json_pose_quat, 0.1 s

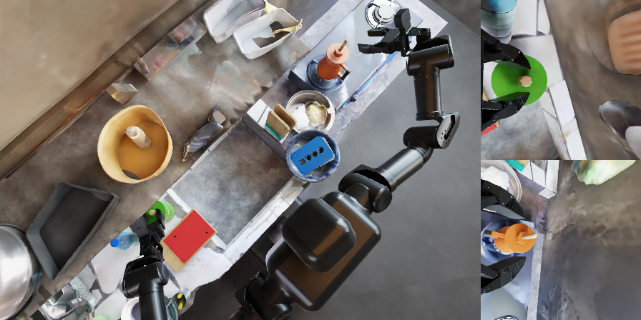R 372 -756 457, 76 8 -64, 10 -99 0, 70. L 501 364 305, 60 -23 -77, -36 -93 0, 44. Camera 245 97 1472, 13 -13 -98, -71 -70 0
{"right": {"position": [0.372, -0.756, 0.457], "rotation": [0.022, -0.905, -0.046, -0.422], "gripper": 0.070}, "left": {"position": [0.501, 0.364, 0.305], "rotation": [0.063, 0.924, -0.173, 0.334], "gripper": 0.044}}

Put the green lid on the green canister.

{"left": {"position": [0.485, 0.372, 0.330], "rotation": [0.062, 0.924, -0.173, 0.336], "gripper": 0.045}}
